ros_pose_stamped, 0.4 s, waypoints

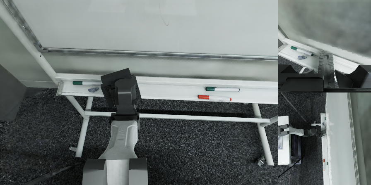R 561 33 58, 83 21 -51, 29 -95 8, 73. Camera 240 -28 695, 45 -1 -89, 0 -100 1
pose: {position: {x: 0.5605, y: 0.0332, z: 0.0584}, orientation: {x: -0.856, y: -0.149, z: -0.494, w: 0.037}}
gripper: {position: 0.0732}

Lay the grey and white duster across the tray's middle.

pose: {position: {x: 0.5574, y: 0.0331, z: 0.0553}, orientation: {x: -0.858, y: -0.148, z: -0.490, w: 0.036}}
gripper: {position: 0.0740}
